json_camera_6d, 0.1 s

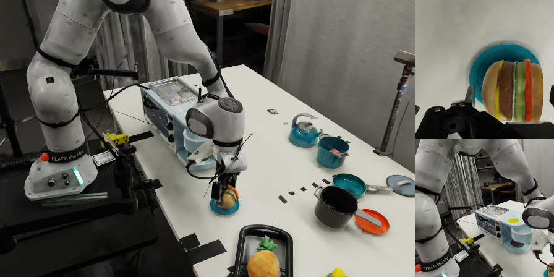R 60 190 1079, -1 83 56, 50 -48 72, 87. Camera 805, 0 -83 -56
{"arm": {"position": [0.060, 0.190, 1.079], "rotation": [-0.865, -0.285, 0.414, 0.502, -0.481, 0.718], "gripper": 0.087}}

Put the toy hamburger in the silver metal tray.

{"arm": {"position": [0.059, 0.188, 1.079], "rotation": [-0.864, -0.287, 0.414, 0.504, -0.482, 0.717], "gripper": 0.084}}
